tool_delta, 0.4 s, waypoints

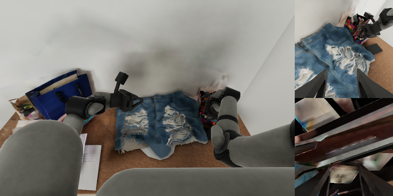R 345 646 502, 4 95 32, 89 12 -45, 40. L -41 447 437, 78 41 46, 60 -31 -74, 41. Base. Camera 687, 0 71 70, 100 0 0

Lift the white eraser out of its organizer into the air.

R500489499507502482516 L501500500500500500501 B500500500
